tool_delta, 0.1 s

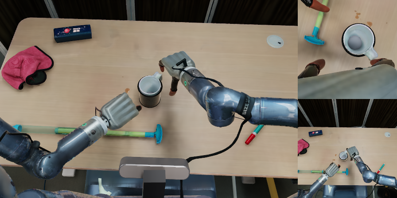R 68 702 440, -31 95 -8, -26 0 96, 88, tips -7 77 136, -11 150 143, -20 84 86, -32 86 70, -46 89 58. L -85 742 330, -4 98 21, 82 -9 56, 85, tips 3 76 134, 16 146 141, 21 81 89, 33 83 69, 50 84 62. Camera 853, 0 88 47, 100 0 0

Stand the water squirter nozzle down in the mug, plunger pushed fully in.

R457471485500500500506t500500500 L490500511502484476487t500504498i500495500
